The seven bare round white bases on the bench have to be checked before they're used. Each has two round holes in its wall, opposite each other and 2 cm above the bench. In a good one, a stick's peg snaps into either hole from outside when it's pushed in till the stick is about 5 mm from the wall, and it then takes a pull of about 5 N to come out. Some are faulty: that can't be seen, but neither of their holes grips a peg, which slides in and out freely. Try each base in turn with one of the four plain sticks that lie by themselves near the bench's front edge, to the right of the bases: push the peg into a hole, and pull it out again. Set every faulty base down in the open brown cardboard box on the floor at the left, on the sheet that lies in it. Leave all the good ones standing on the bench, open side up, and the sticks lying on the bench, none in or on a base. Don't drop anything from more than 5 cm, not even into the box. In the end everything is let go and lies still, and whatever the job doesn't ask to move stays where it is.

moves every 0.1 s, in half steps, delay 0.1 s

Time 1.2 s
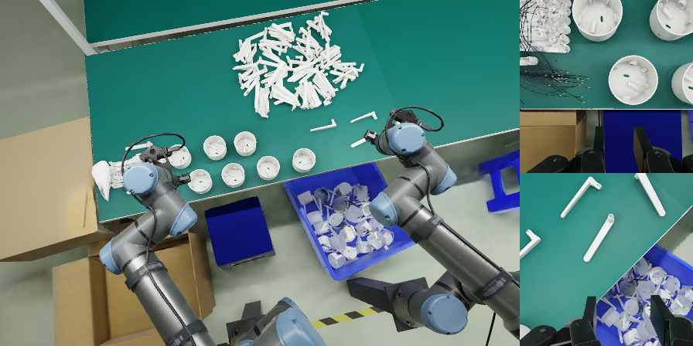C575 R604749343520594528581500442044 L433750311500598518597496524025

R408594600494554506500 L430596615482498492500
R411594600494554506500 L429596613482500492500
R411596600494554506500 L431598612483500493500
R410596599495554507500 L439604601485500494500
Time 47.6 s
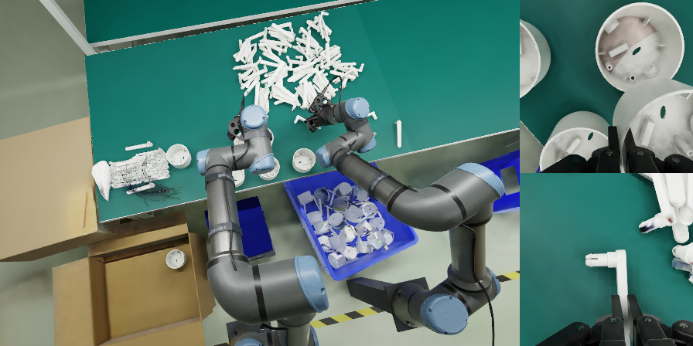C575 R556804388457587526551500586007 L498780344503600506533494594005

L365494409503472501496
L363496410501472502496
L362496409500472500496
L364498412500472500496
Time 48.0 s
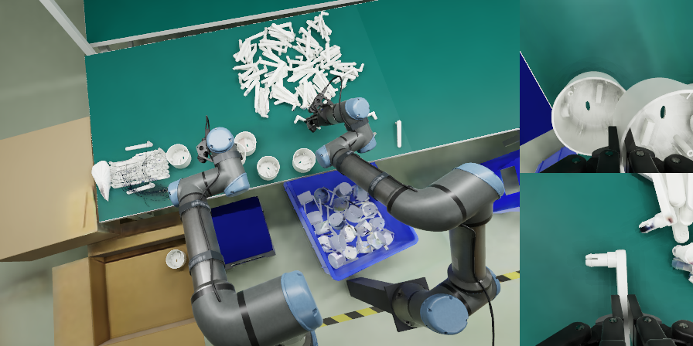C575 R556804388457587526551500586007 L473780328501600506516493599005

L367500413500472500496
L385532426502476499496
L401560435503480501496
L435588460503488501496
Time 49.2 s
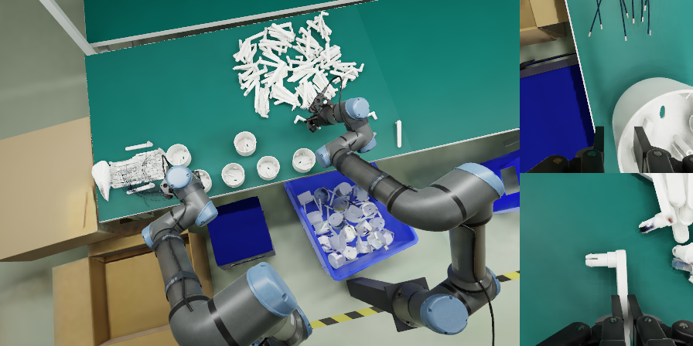C575 R556804388457587526551500586007 L446800310500600507496493600025

hold
hold
hold
L500482500
L500466500
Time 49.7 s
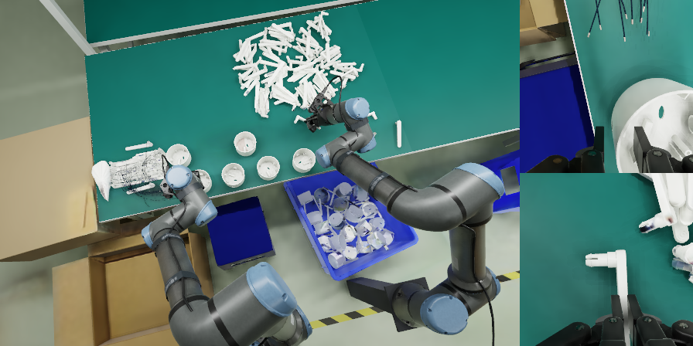C575 R556804388457587526551500586007 L446799310500600507496493600025

L520438503501502502500
L539426509
L588438520501508502500
L620462528500510500500
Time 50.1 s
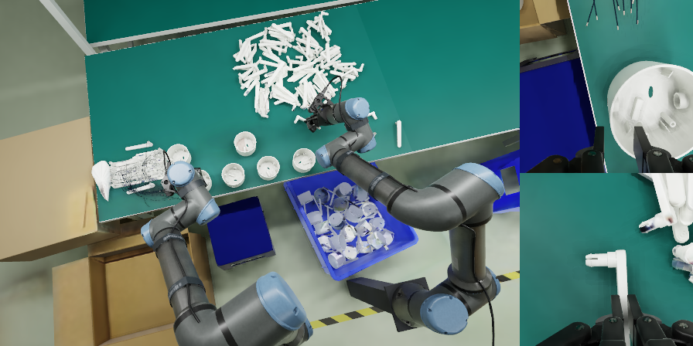C575 R556804388457587526551500586007 L452788311500600507498493600025

L639486530500512500500
L632492526500510500500
L592496519500508500500
L559496512
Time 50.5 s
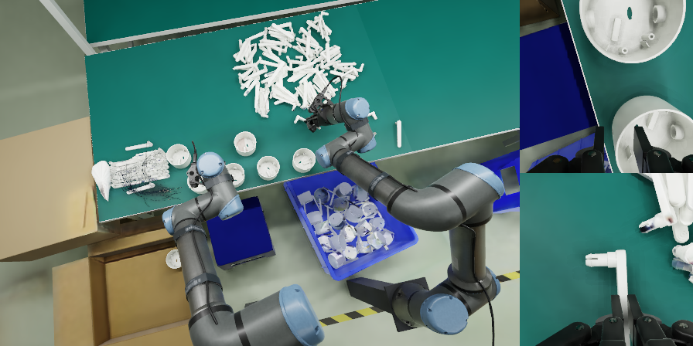C575 R556804388457587526551500586007 L476786316500600507505493600025

L518496504
L510498501
hold
hold
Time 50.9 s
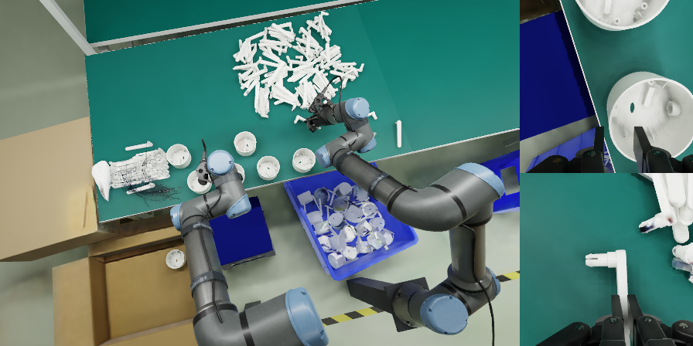C575 R556804388457587526551500586007 L478786317500600507505493600025

L499512498
L499526498500502500500
L499552498
L498570496500504500500
L500564496
L501550497
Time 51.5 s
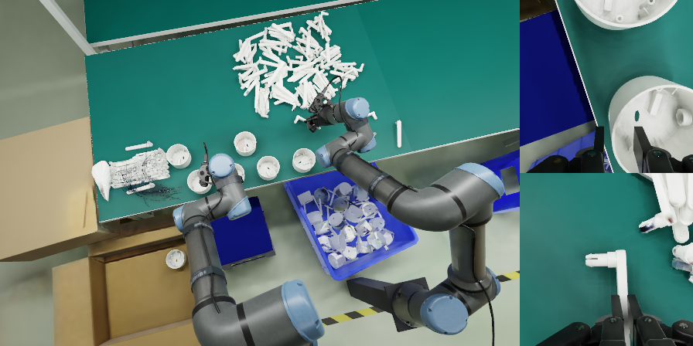C575 R556804388457587526551500586007 L478796317500600507507493599025

L502526499
L502516499
L501504497500502500476
L501504497500502500476
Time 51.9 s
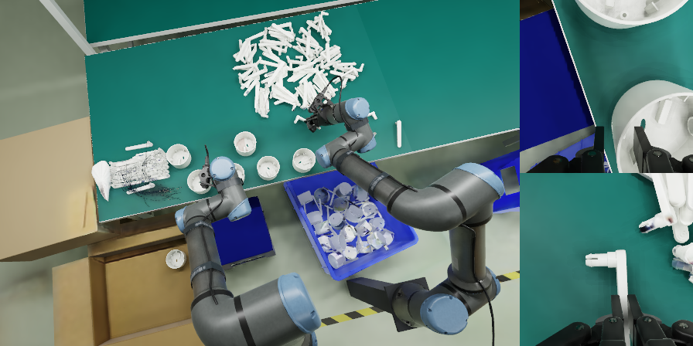C575 R556804388457587526551500586007 L478799317500600507507493599024

L502496499499502498476
L503488501499500498493
L512454509500502500495
L519422519501506502495
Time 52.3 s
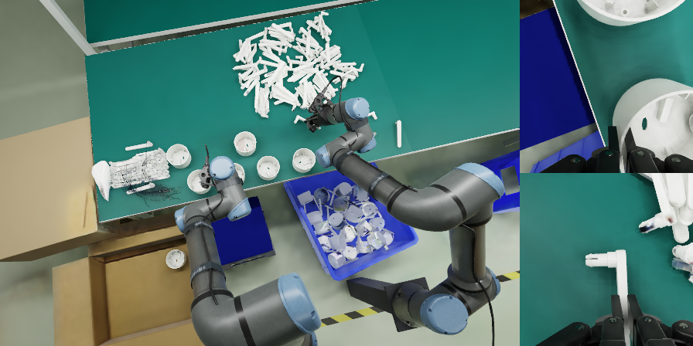C575 R556804388457587526551500586007 L479797317501600506508494599006

L544400544501512502495
L563402562500518500495
L592434587502526499495
L605466598500530500495
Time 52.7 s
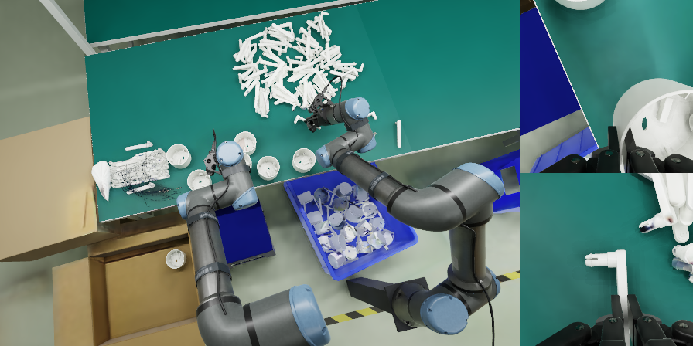C575 R556804388457587526551500586007 L489780327501600507518493598005

L620496608500534500495
L620498612500534500495
L617516607500532500495
L613530605500530500495
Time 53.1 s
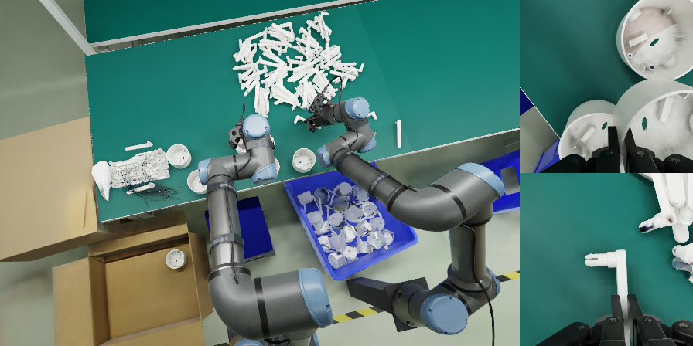C575 R556804388457587526551500586007 L511780347503600507538493592005

L601562593500528500495
L592582587500526500495
L567588561500520500495
L550574546500514500495
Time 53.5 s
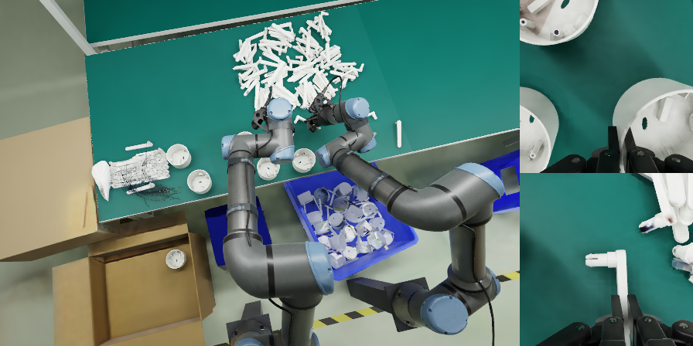C575 R556804388457587526551500586007 L528793362504600506552493585005

R496500497 L520548521500506500495
R494500494 L510528510
R492500489 L502510504500500500516
R489498483 L505508504500500500516
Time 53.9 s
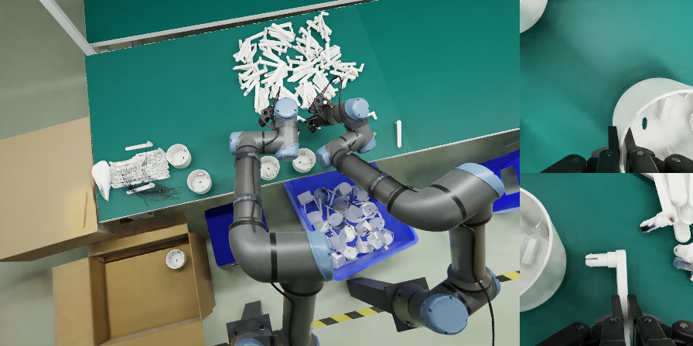C575 R556804387457587526551500586007 L530799365504600506554493584005

R492496489 L507504508500500500516
R493496492 L507502508500500500505
R497496499 L504500507
R497496499
